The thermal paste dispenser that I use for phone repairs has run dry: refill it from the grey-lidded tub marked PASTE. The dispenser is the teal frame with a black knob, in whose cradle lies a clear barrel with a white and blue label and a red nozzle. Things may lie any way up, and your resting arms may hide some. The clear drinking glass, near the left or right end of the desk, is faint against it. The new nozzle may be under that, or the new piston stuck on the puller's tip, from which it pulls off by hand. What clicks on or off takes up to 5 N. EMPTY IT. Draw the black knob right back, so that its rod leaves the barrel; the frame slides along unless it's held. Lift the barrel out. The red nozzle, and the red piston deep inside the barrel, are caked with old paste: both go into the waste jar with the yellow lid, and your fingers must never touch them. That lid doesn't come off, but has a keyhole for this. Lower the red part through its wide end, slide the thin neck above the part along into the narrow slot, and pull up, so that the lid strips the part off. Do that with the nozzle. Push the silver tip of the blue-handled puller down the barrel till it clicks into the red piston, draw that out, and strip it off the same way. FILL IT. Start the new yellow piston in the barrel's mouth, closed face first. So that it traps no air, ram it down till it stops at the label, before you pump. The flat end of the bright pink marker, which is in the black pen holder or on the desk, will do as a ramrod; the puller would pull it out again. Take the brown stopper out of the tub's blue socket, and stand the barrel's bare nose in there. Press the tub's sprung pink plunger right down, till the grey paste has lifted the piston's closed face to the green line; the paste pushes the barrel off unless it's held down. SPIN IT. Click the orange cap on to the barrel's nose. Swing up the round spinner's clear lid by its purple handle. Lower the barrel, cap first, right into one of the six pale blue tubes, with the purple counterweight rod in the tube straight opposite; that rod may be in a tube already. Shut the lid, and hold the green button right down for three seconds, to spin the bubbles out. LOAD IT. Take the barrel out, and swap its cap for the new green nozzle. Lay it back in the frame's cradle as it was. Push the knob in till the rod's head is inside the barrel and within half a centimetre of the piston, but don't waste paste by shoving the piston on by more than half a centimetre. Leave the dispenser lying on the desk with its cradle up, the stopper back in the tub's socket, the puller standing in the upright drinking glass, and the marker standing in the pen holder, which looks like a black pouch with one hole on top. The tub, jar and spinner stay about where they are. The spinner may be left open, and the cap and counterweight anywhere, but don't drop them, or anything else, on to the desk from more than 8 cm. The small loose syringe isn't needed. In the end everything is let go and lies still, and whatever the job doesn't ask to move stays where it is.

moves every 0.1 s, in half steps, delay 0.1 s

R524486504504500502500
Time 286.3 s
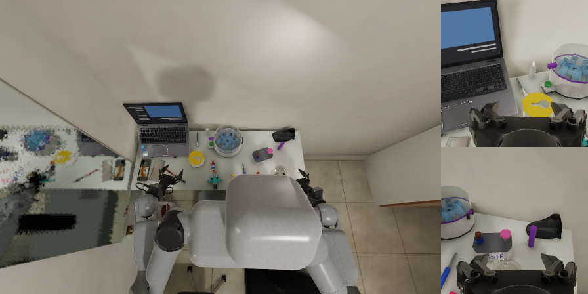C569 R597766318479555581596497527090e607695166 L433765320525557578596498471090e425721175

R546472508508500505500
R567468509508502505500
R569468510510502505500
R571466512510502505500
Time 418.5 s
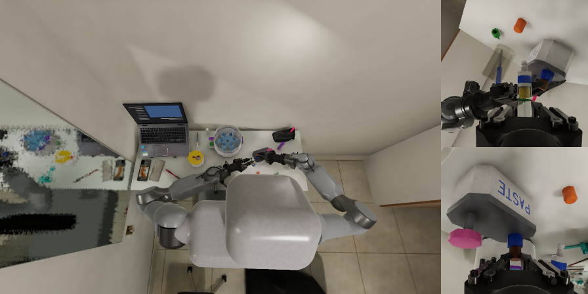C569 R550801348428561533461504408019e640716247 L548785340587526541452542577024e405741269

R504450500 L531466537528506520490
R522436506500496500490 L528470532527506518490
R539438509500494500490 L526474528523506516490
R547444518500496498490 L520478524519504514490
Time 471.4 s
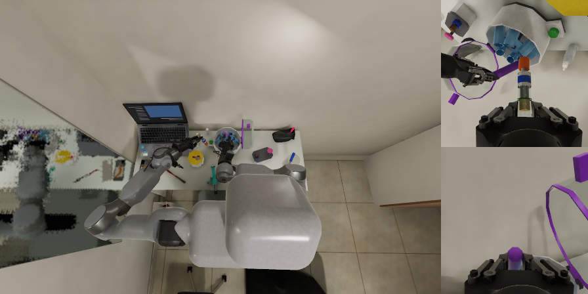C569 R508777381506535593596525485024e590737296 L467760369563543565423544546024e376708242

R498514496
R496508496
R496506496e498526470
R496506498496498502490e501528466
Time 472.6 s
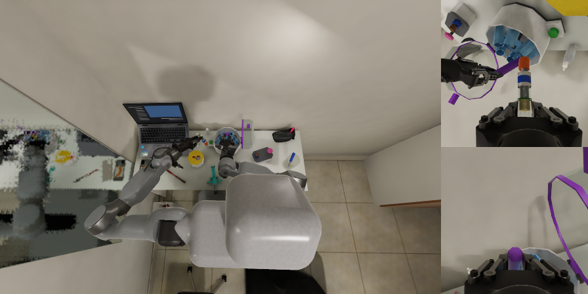C569 R508781383501547588595526485024e590743289 L467760369563543565423544546024e376708242

R501502510494498502490
R499506510e499506492
R499506510496498502490e497510490
R498510506
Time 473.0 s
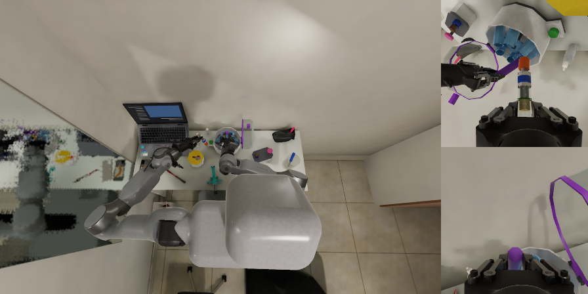C569 R508781384500551586595526485024e590742289 L467760369563543565423544546024e376708242

R498510504
R496512504
R496508502
R496508502
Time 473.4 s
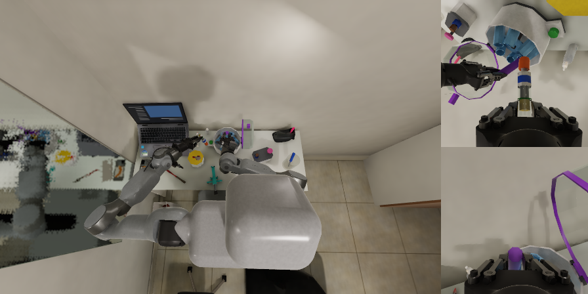C569 R508783385500552586595526485024e590743289 L467760369563543565423544546024e376708242

R496510502
R496512504
R496508502e493510489
R496508502e491512489
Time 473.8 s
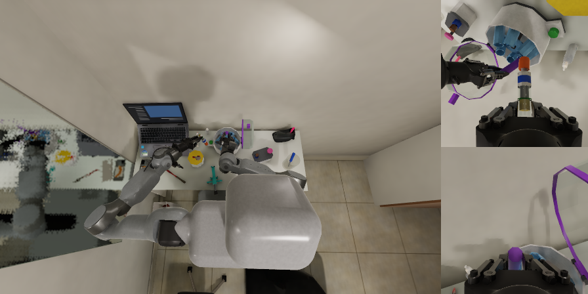C569 R508785386500552586595526485024e589744288 L467760369563543565423544546024e376708242

R496512504
R496512504
R498508502
R496508502
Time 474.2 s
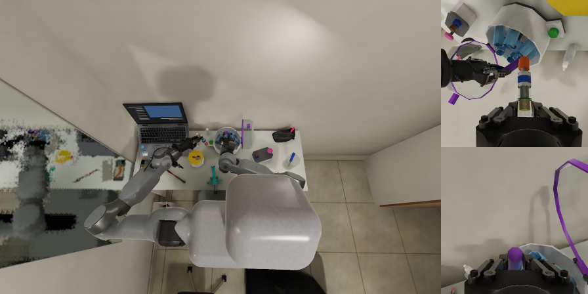C569 R507787387500552586595526485024e588745287 L467760369563543565423544546024e376708242

R496510504
R496512504
R496508502
R496508502
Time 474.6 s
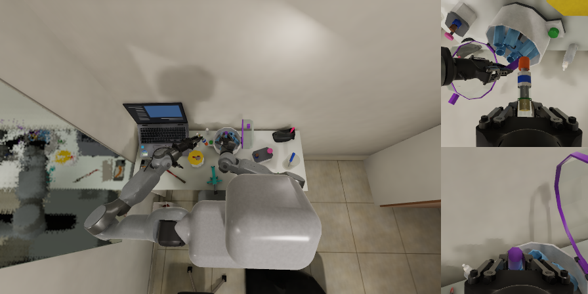C569 R507788388500552585595526485024e587745287 L467760369563543565423544546024e376708242

R496510502
R496512504
R496508502
R496508502
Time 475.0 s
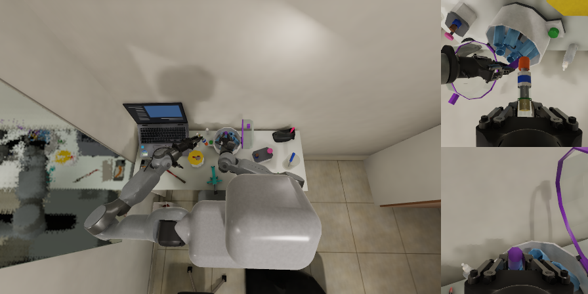C569 R506790388500552586595526485024e587745287 L467760369563543565423544546024e376708242

R496510504
R496512504
R498508502
R496508502
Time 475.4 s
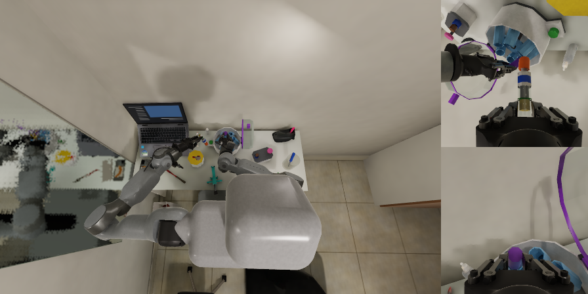C569 R506792389499552586595526485024e586746287 L467760369563543565423544546024e376708242

R496510504
R496512504
R496508502
hold
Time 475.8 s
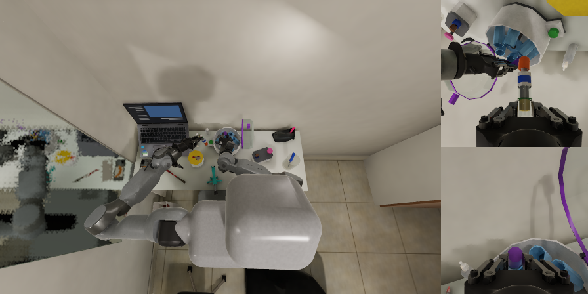C569 R505794390500552585595526485024e585746287 L467760369563543565423544546024e376708242

hold
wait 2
R498500500502500500515
R498500500502500500515
R500500500500500500513
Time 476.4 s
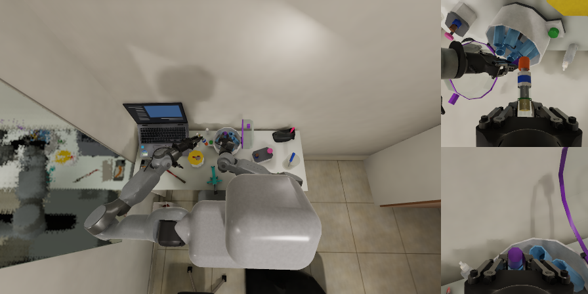C569 R505794390500551586595526485024e585746287 L467760369563543565423544546024e376708242

hold
hold
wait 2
R502486476
R504470452
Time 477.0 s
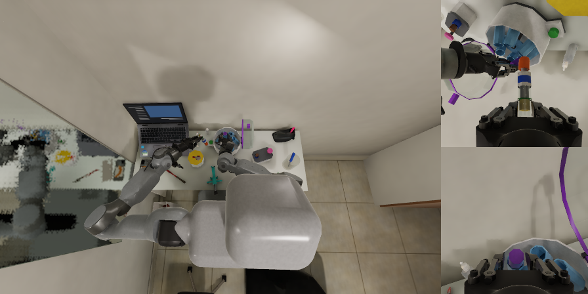C569 R505793389500551586595526485038e586746287 L467760369563543565423544546024e376708243

R507470436502494498500 L514504505502506500490
R518478431502490496500 L527508508502510498490
R526486430502488496500 L533510513500512498490
R520490455502492498500e535508463 L519508510500508500490
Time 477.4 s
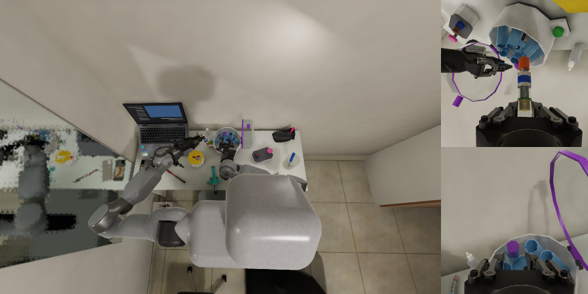C569 R507787377497550587596525489038e592746283 L471761370566542562425544550024e378712244

R524492454502492496500e538508457 L529508514502510498490
R527490442502490496500 L547516516502516498490
R532490430502486494500 L557518519502518496490
R524494454502490496500 L533510515502510498490
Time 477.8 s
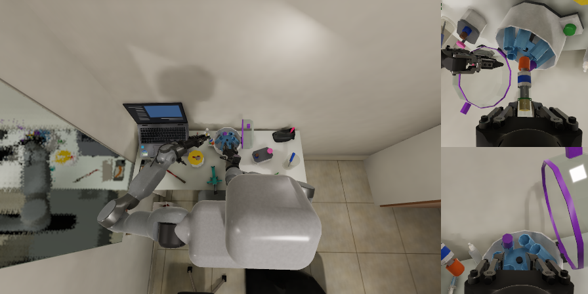C569 R511784367492548587597523497038e601746275 L479763372573541555431544558024e382719250

R526496456502490496500e545492459 L533512515500512498490
R531490444504486494500e556486450 L547516516500518498490
R540492431504484494500 L554518522502518496490
R530498454502490494500 L533514515502510498490
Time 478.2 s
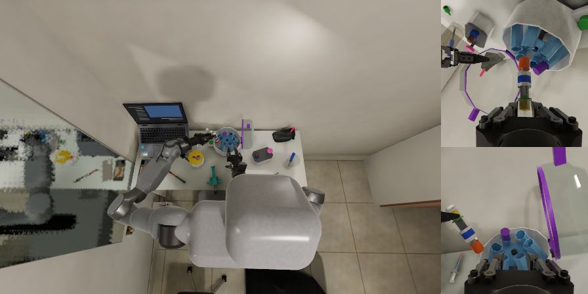C569 R515781357485545588598520507038e611743268 L489765375579539547439544566024e387726257

R532500456502490494500 L533514515500510500490
R534492447504484494500 L547514516502518498490
R543494433505482492500 L559514521502520496490
R536498455503490492500e549462466 L533514517500510498490
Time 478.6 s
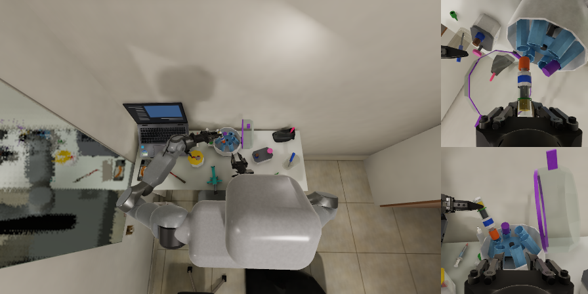C569 R520779348477542588597516517038e623736261 L498768377585537538448544573024e393730265

R536502457503488492500 L527520510500508500490
R538494449504482494500 L534530505502512500490
R555498438505480490500 L544532504502514498490
R541502459503488492500 L526524504500508498490
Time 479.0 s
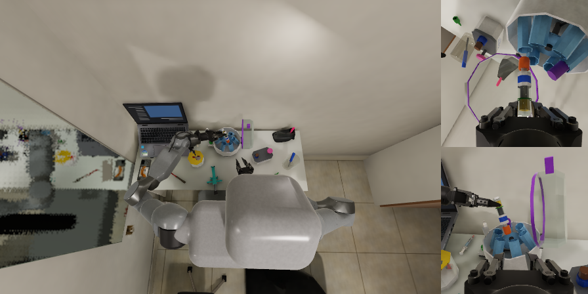C569 R525777340470540587595512527038e633726255 L505771379587536532453544577024e398733272

R545508461503486490500 L508510505
R544500457507480493500 L500504502
R556506456505484488500
R545506469503488490500
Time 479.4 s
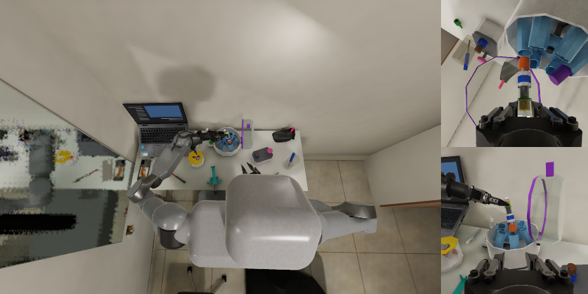C569 R532776332461538584592507540038e643711249 L508774379589536529456544578024e401734274

R534506479502488494500
R533506487502488494500
R533510491503490492500
R529506494502492494500
